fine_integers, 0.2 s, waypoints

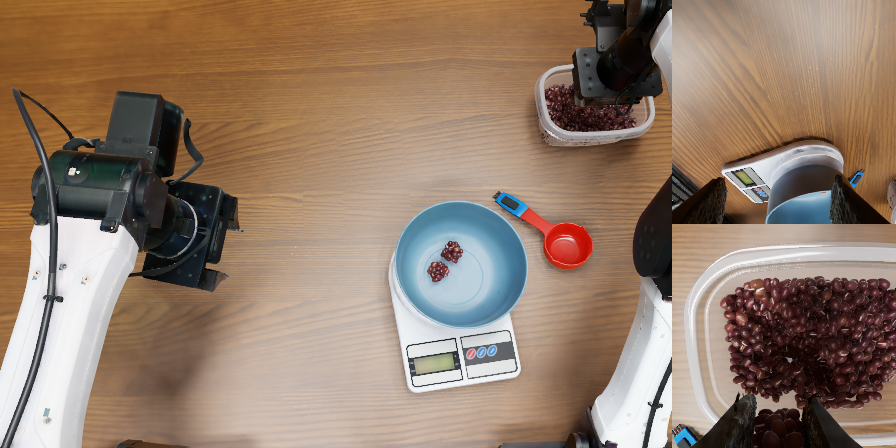R 478 -312 110, 15 2 -99, 2 -100 -2, 19. L 250 167 209, 8 -29 -95, 96 -25 15, 48. Camera 33 42 912, 33 0 -95, -4 -100 -1
47787,-31250,11011,-31119,-308,-2316,1893,24960,16697,20888,22721,17219,-1682,4799

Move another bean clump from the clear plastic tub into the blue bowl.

47812,-31626,11503,-31257,-294,-2521,616,24974,16686,20888,22718,17226,-1660,4804
